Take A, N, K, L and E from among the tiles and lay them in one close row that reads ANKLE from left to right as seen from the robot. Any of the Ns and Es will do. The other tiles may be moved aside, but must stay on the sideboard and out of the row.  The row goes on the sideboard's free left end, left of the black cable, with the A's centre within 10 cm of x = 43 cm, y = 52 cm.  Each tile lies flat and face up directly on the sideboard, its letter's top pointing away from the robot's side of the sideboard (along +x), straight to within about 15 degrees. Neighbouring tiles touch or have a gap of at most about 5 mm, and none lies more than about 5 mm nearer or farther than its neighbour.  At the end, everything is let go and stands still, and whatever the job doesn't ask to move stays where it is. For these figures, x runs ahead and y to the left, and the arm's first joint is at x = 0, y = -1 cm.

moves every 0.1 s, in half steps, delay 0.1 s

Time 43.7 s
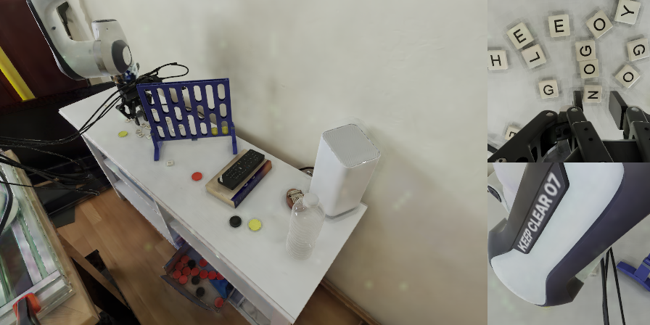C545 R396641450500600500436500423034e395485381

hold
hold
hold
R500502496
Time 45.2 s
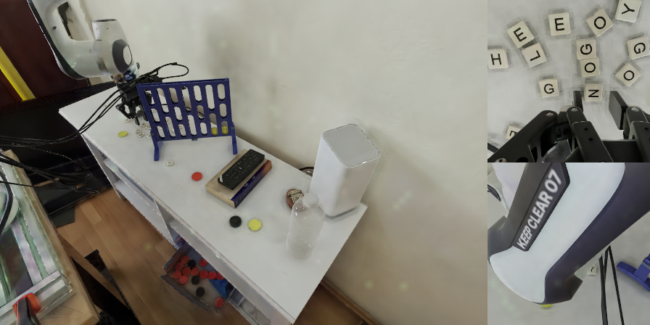C545 R395641450499600499436499424034e396485381

R506518505
R506514507
R507510508
R507506508
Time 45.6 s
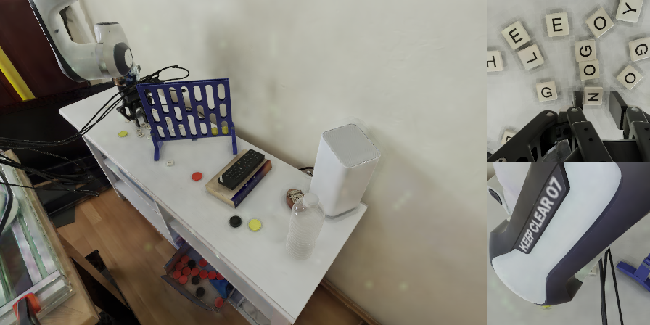C545 R395643450499600499436498424034e396487382

R508502506
R506502505
R506502505
R506502505
R505502503
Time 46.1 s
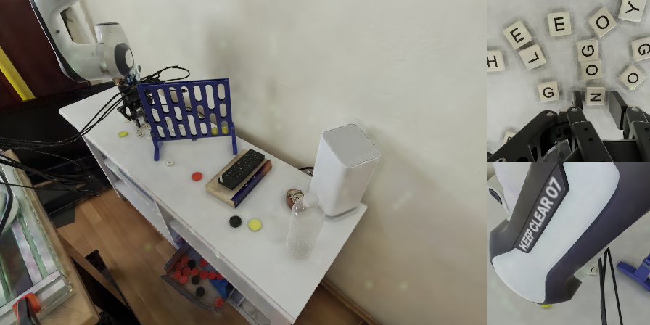C545 R396644451499600499435499424034e397487382

R503502504
hold
hold
hold
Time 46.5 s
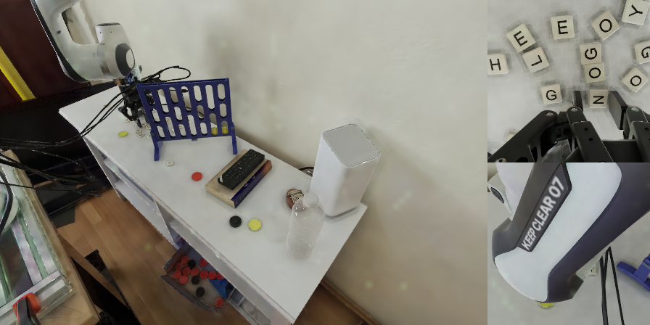C545 R396644451499600499435499424034e397487382

hold
hold
hold
R501500498500500500467
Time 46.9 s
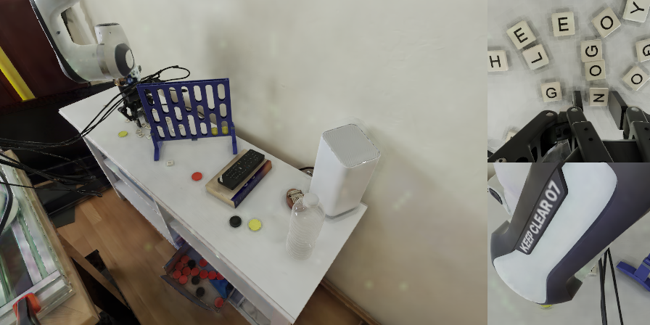C545 R396644451500600500436500423034e396487382

R501500498500500500467
R501500498500500500470
R500500500500500500479
R498500499500500500483
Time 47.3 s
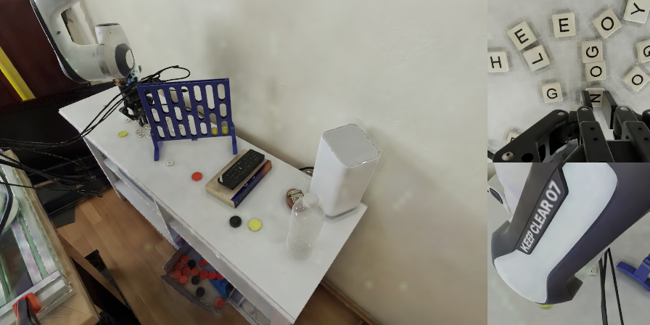C545 R396644451500600500436500423018e396487382

R498500499500500500483
R498500499500500500483
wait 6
R501488498
R501476498
R497462501500520500490
R494448504500542500490
R477440511500570500490
R458438514497590501490
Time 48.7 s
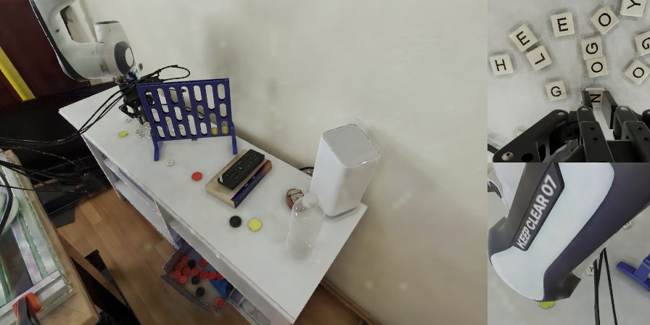C545 R396641453500600501424501435018e394486382

R443446518496604500490
R433456520495612502490
R431466521493616501490
R433474522493618501490
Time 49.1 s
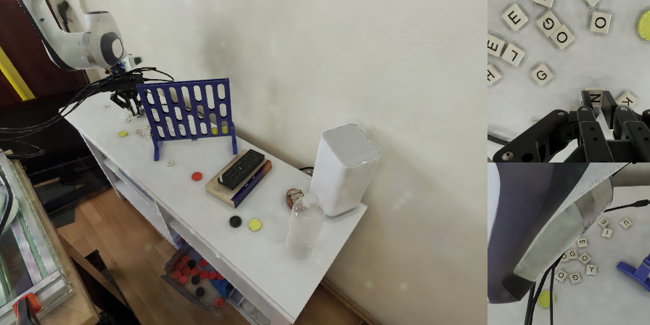C545 R388637458500600503403500477018e386483384

R437478526493620501490
R437482530495620502490
R438484533494620504490
R436490532494620504490
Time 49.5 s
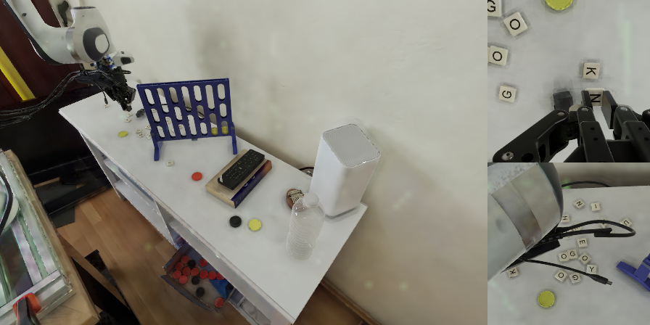C545 R378634464501600503407500536018e374482386

R436496534494620504490
R435502536494620504490
R432508537493620506490
R432512537493620506490
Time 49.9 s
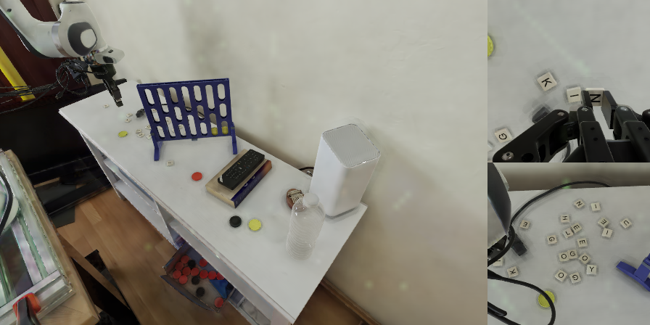C545 R369632470502600503445498583018e363483388

R432514537493620506490
R431518539493620506490
R432522537495616506490
R435526536495612506490
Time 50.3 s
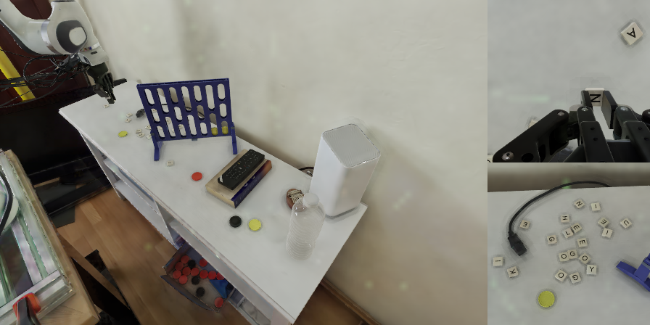C545 R358632477502600503510497599018e351488389

R442532530495600506490
R451536526492592507490
R463540518492576507490
R473540511492566507490
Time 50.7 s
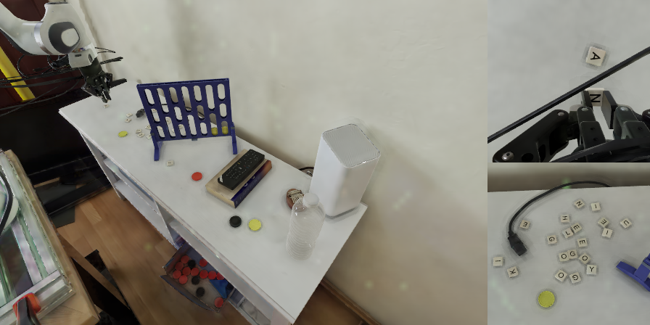C545 R351635481503600503551496586018e343493390

R483542503492544507490
R488542497492526507490
R490532493492512507490
R490522493492508507490
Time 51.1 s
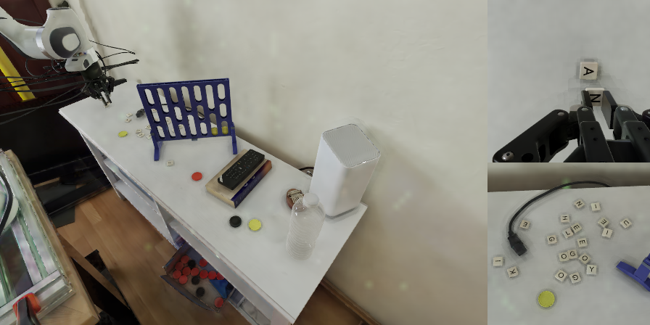C545 R350639483503600503567496574018e341499391

R490514493494506508490
R488510492494504508490
R489508490494504508490
R489508490494504508490
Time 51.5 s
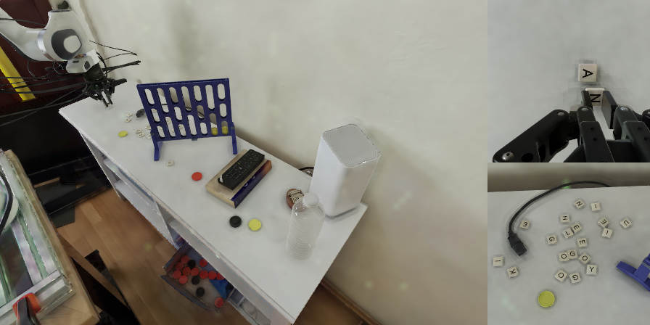C545 R350640483503600503569496572018e340500392

R491508491495502506490
R494506495496500505490
R497504496
hold
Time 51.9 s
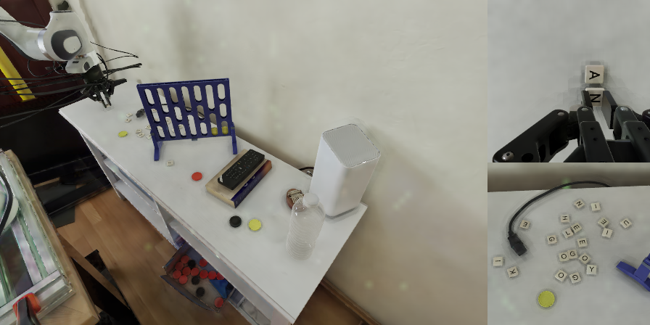C545 R348641482501600500570499571018e340501392

hold
hold
hold
hold
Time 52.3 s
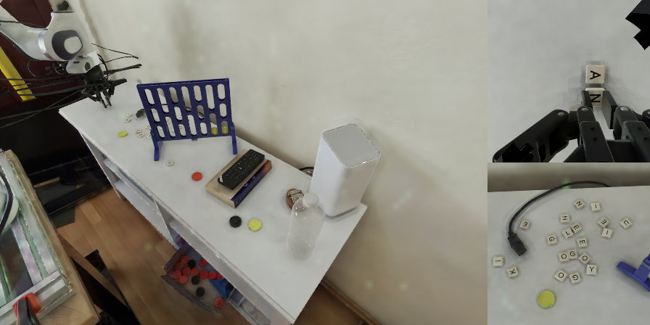C545 R349641482500600500570500572018e341501392

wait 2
R496506500
R496512500
R495514502
R495516502
R495516502
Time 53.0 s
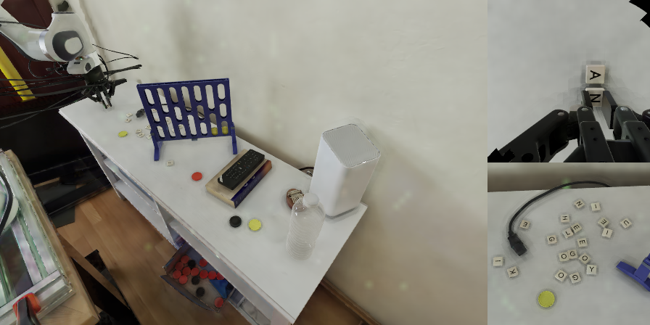C545 R349642482500600500570500572018e341501392

R496512503
R496508503
R496504503
R496502503
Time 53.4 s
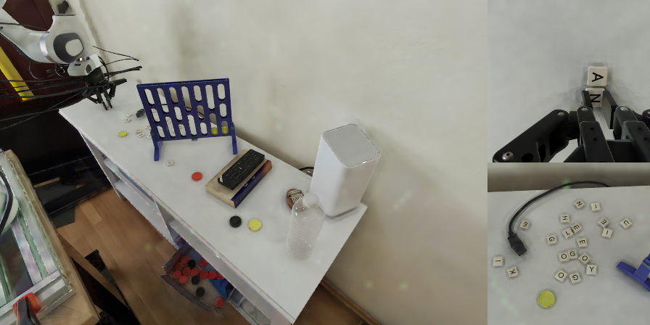C545 R349644482501600499569500572018e341503393

R496502503
R498502504
hold
hold
hold
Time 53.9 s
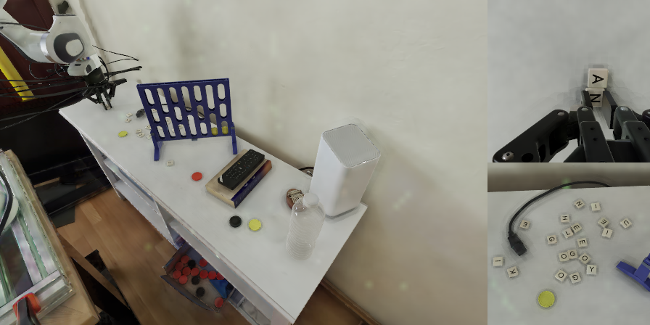C545 R348644482500600500570500572018e341503393

hold
R500500500500500500519
R500500500500500500519
R500500500500500500519
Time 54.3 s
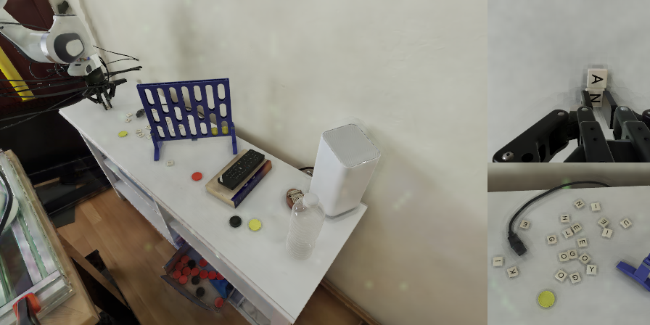C545 R348644482500600500570500572025e341503393

R500500500500500500511
hold
hold
hold
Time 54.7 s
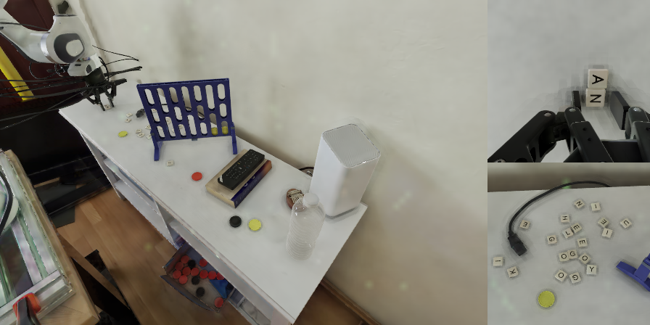C545 R348644482500600500570501572037e341503393

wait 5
R500488500
R500478500
R504462497500480500500
R509448491500458500500
R528442473500430500500
R545440455498410499500
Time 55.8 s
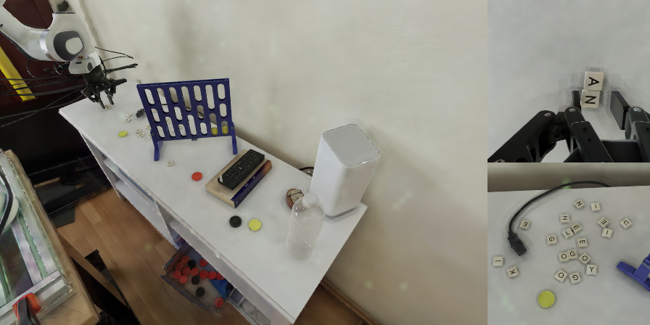C545 R349641484499600501558499582037e343500392

R562448434496394498500
R569456422497386496500
R568464415496382498500
R566470411498380499500
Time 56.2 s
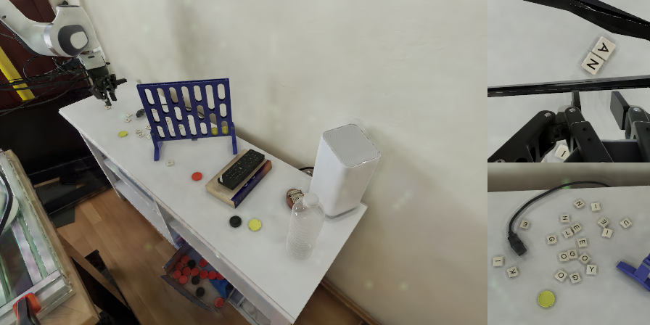C545 R357637480500600501515499599037e349494392

R564476411498378499500
R566480411498378499500
R563486412499380497500
R561490416499384497500
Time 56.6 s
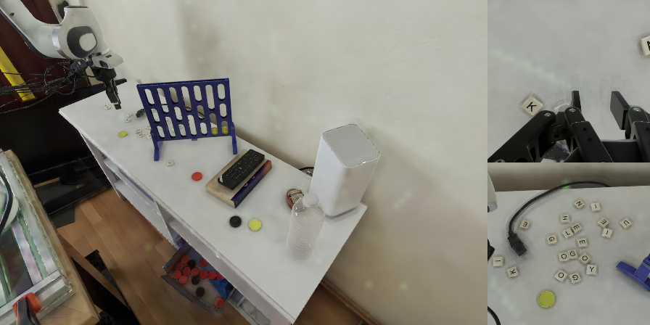C545 R369636471499600501450499587037e361488390

R552496423499396497500
R544500430497406496500
R529504443497420496500
R519508454499432497500
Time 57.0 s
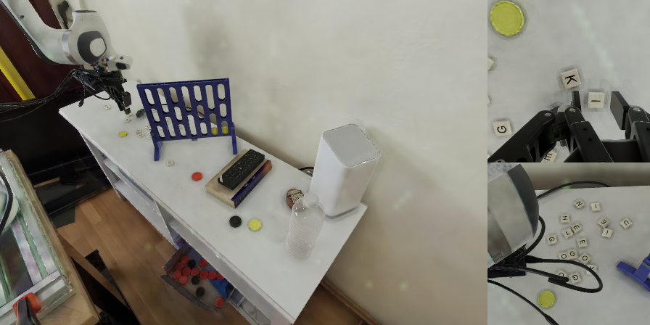C545 R376638464499600501418499558037e370485389

R508510464499454497500
R503514470499472497500
R500512476499484497500
R499508479499488497500
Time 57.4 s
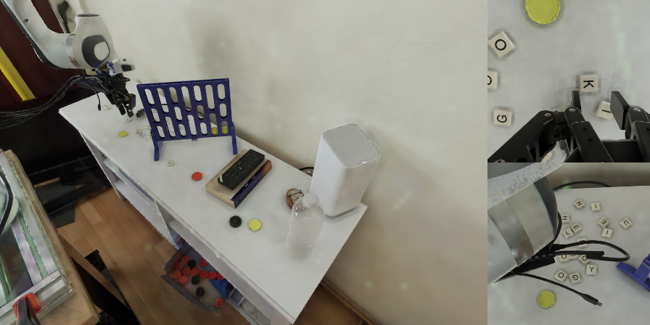C545 R378640461499600501408499539037e373486388

R500506482499492497500
R502504481499492497500
R504502482497494496500
R504502482497494496500
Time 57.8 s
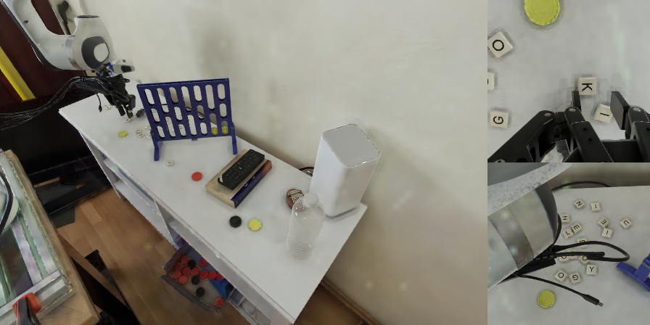C545 R378641461499600501407499538037e373486389

R503502484
R503500488
R503498493
R504496497
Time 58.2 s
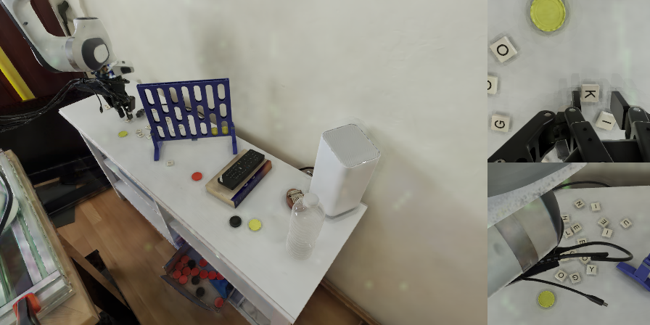C545 R377642459499600500406500535037e373486389

R504494500
R504494500
R504494500
R503494499
R500494500
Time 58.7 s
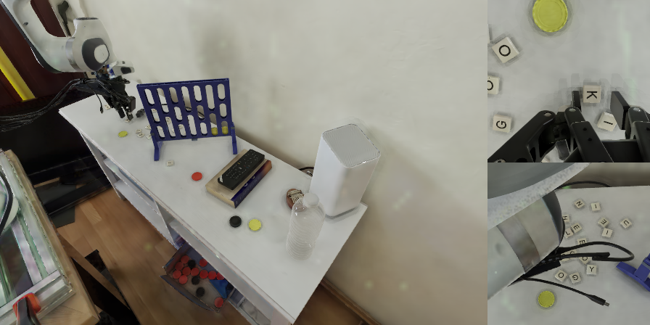C545 R378641459500600500406500535037e373486389

R499496497
hold
hold
hold
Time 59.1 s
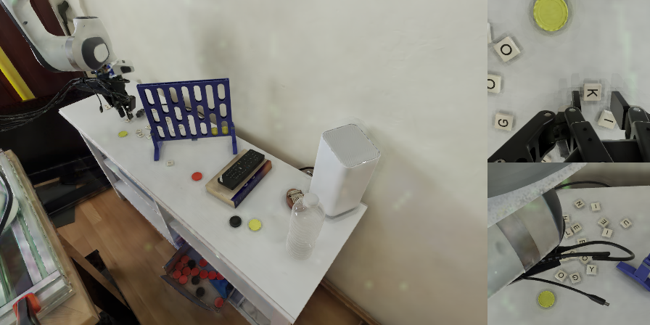C545 R378641459500600500407500536037e373485388

hold
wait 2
R500506500
R500512500500502500500
R500516500
